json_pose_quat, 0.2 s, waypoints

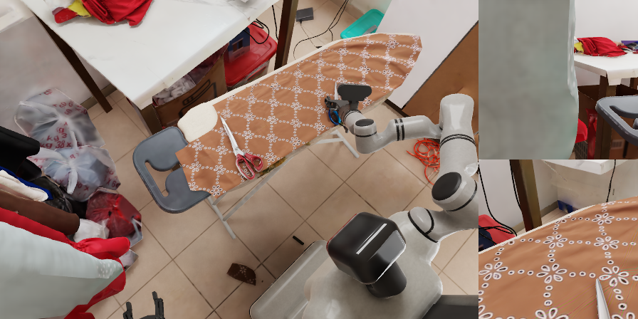R 407 -470 3, 54 -52 -66, -72 -69 -4, 48. L 328 418 97, 89 -37 -27, -37 -93 2, 62. Camera 171 223 1034, 27 -26 -93, -68 -73 0
{"right": {"position": [0.407, -0.470, 0.003], "rotation": [0.144, 0.836, -0.363, 0.385], "gripper": 0.048}, "left": {"position": [0.328, 0.418, 0.097], "rotation": [0.123, 0.783, -0.146, 0.592], "gripper": 0.062}}

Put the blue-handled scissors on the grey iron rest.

{"right": {"position": [0.406, -0.470, 0.003], "rotation": [0.145, 0.836, -0.363, 0.384], "gripper": 0.007}}
